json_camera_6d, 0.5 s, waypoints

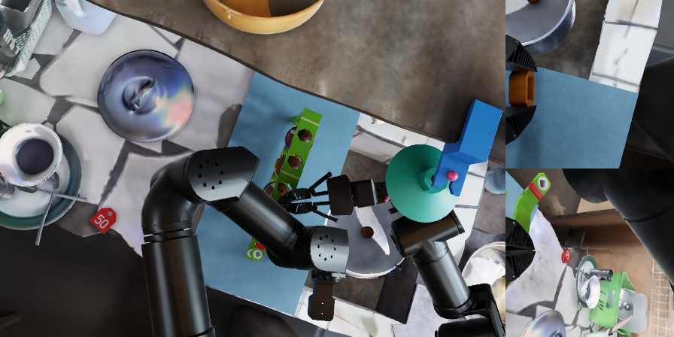R 65 73 976, -97 14 21, -12 -99 10, 0. L 125 222 1131, -13 22 97, -99 -12 -10, 37. Camera 1380, 12 -13 -98
{"right": {"position": [0.065, 0.073, 0.976], "rotation": [-0.221, -0.076, -0.972, -0.122, -0.987, 0.105], "gripper": 0.000}, "left": {"position": [0.125, 0.222, 1.131], "rotation": [-0.092, 0.969, -0.229, -0.988, -0.118, -0.102], "gripper": 0.037}}

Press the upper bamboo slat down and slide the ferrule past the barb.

{"right": {"position": [0.060, 0.082, 1.002], "rotation": [-0.226, -0.086, -0.970, -0.118, -0.986, 0.115], "gripper": 0.000}, "left": {"position": [0.125, 0.222, 1.131], "rotation": [-0.091, 0.969, -0.229, -0.988, -0.117, -0.103], "gripper": 0.000}}
